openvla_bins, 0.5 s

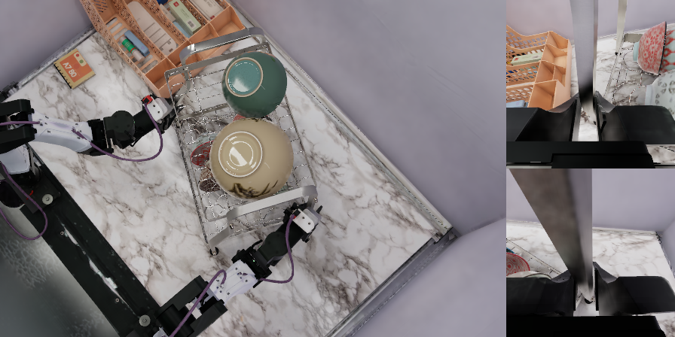R 157 94 1470, 68 -68 28, 73 65 -20, 20. L -202 -173 1550, 77 -57 28, 61 79 -7, 23. Camera 1592, 0 -25 -97

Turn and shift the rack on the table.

126 131 126 128 128 130 23 130 125 128 129 127 130 38
